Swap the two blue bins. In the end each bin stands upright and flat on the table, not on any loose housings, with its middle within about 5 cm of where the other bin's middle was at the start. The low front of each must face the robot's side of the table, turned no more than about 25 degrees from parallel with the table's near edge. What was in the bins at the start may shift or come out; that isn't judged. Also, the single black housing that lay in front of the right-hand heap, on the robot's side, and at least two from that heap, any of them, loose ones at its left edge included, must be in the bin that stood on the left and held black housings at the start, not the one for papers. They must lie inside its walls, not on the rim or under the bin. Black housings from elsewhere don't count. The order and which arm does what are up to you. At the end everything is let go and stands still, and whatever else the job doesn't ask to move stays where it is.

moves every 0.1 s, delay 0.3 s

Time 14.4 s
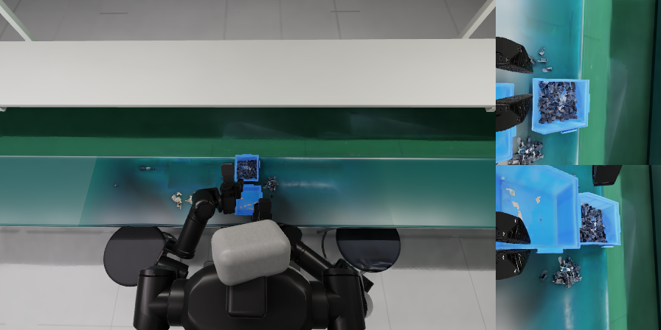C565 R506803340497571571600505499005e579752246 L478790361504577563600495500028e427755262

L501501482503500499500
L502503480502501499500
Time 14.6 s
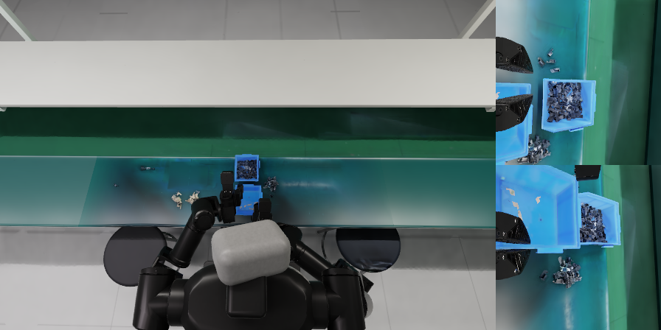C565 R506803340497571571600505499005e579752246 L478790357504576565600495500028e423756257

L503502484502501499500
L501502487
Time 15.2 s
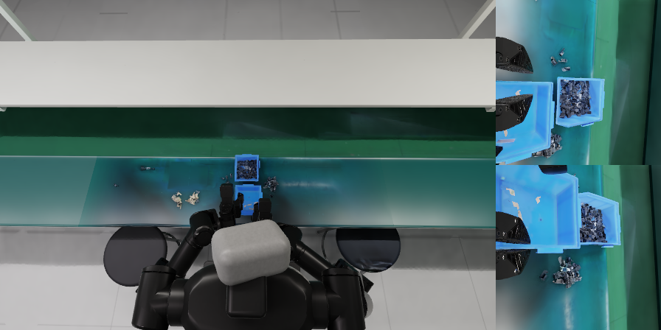C565 R506803340497571571600505499005e579752246 L478791347505573569600494499028e418756246

L501501493
L502500493501501500500
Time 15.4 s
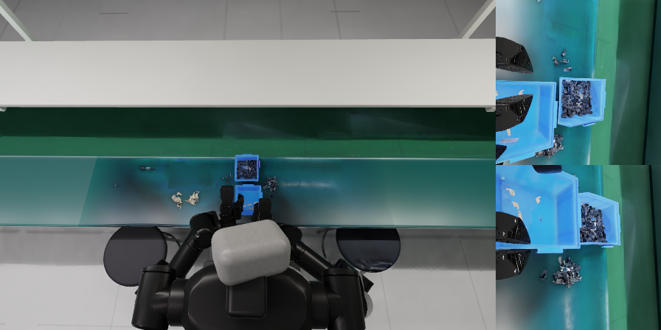C565 R506803340497571571600505499005e579752246 L478791345505572569600493500028e417756245

L501500494
L501501496
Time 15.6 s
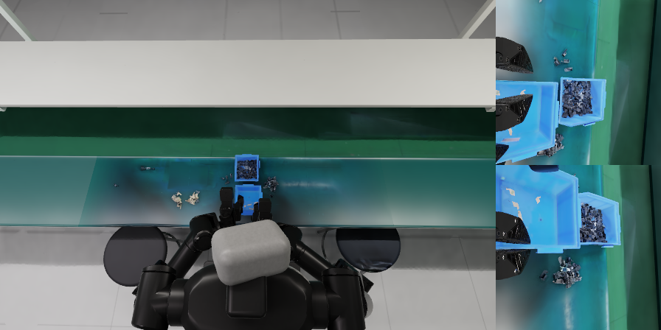C565 R506803340497571571600505499005e579752246 L478791344505572569600493500028e416755244

hold
hold
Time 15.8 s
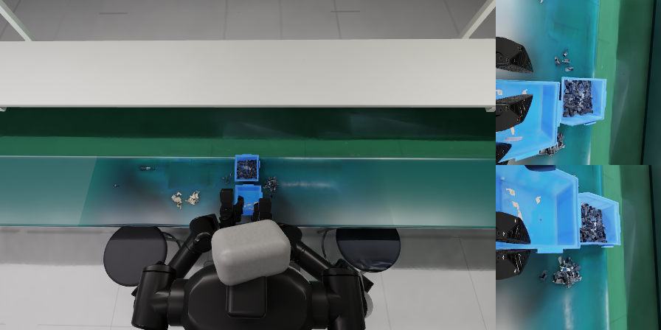C565 R506803340497571571600505499005e579752246 L478791343505571570600493499028e415755243

hold
L500507501
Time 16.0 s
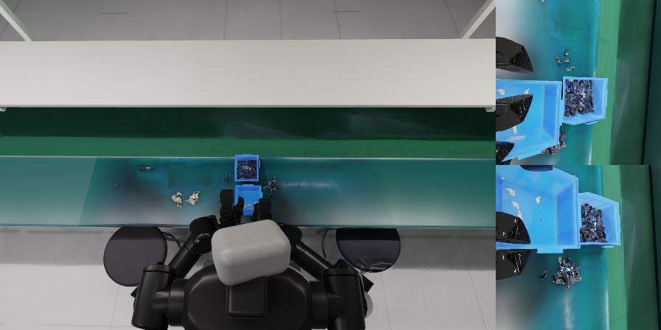C565 R506803340497571571600505499005e579752246 L479792342506571570600493499028e415755243

L500514502
L499522501500501500500
L499524500
L498522498
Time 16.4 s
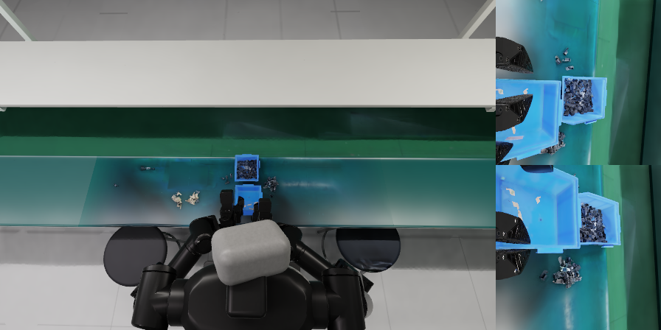C565 R506803340497571571600505499005e579752246 L479793343506571570600493499028e414755243

L500519498
L500512499499500500472
